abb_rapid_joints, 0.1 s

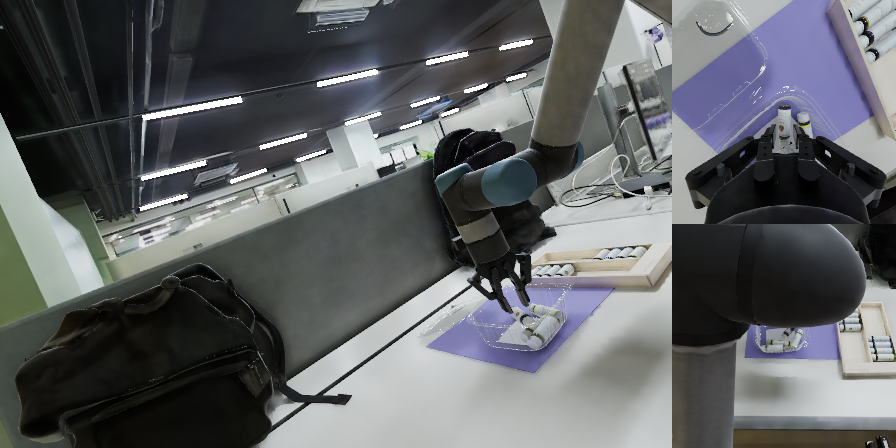R joints -194 -61 113 -141 -95 22, 550 -21 54, -5 -8 -100, -58 -81 9, 28. Camera 71 598 381, 86 -51 -5, -49 -79 -37
MoveAbsJ [-194.0,-60.7,113.2,-140.6,-94.9,21.6], vmax, fine, tool0;
g_MoveTo 28.0;

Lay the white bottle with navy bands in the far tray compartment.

MoveAbsJ [-195.5,-60.6,114.7,-143.5,-91.1,21.8], vmax, fine, tool0;
g_MoveTo 34.1;
